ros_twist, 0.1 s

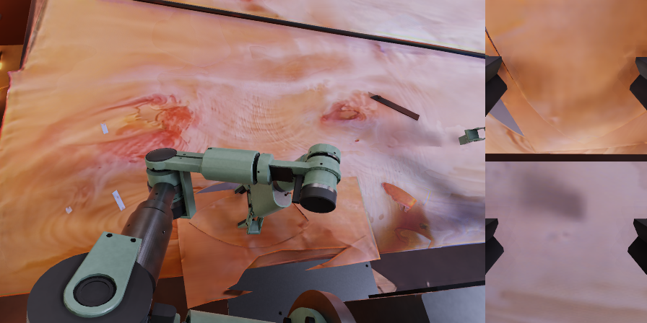R 400 -464 34, 24 -1 -97, -2 -100 1, 75. L 275 227 -12, 5 38 -92, -100 1 -5, 75. Camera 38 296 755, 43 -11 -89, -11 -99 6

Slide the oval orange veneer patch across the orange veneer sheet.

right_twist: {linear: {x: 0.000, y: 0.000, z: 0.000}, angular: {x: 0.00, y: 0.00, z: 0.00}}
right_gripper: {position: 0.075}
left_twist: {linear: {x: -0.015, y: 0.001, z: 0.002}, angular: {x: -0.02, y: 0.05, z: -0.09}}
left_gripper: {position: 0.075}
